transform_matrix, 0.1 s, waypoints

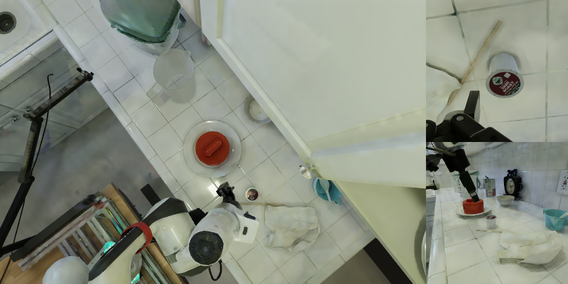R 488 -76 127, 33 -5 -94, 18 98 1, 87. Camera 485 52 1015, 7 8 -99, 77 -63 0
matrix: -0.928 0.178 0.326 0.488 0.170 0.984 -0.053 -0.076 -0.331 0.006 -0.944 0.127; gripper: 0.087

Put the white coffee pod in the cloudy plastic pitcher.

matrix: -0.926 0.174 0.335 0.515 0.165 0.985 -0.057 -0.099 -0.339 0.002 -0.941 0.110
